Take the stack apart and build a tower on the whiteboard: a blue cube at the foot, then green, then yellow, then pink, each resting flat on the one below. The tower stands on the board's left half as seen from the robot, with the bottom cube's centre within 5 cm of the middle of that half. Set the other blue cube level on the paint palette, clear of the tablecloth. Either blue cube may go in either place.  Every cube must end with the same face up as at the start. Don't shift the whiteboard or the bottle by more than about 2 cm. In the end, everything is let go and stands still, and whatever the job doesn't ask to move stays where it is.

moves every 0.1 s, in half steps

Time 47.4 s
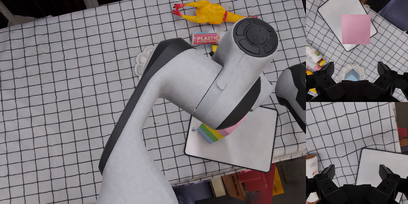C578 R609733307500600500493500400085e571605216 L538691298500600500428500431085e469611201

done
